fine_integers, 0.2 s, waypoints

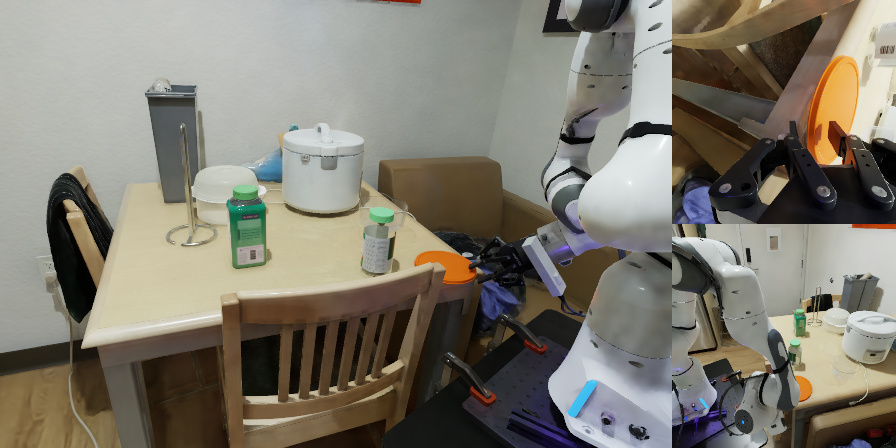R 345 -223 9, 70 32 -64, 58 27 77, 39. Camera -59 642 516, 67 -62 -41, -66 -75 6
34512,-22252,935,13420,21045,9824,3914

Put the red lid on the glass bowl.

34413,-22243,1115,13419,21043,9826,37
